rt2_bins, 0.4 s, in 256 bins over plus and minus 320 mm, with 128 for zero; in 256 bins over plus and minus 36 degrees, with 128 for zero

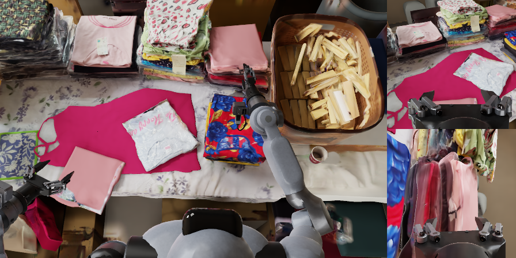R 730 -154 197, 92 15 -37, 36 7 93, 76. L 291 452 277, 75 -30 -58, -37 -93 0, 90. Camera -14 29 1248, 42 1 -91, 3 -100 1

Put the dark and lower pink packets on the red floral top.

0 129 129 128 128 128 129 39 128 128 128 128 128 128 0
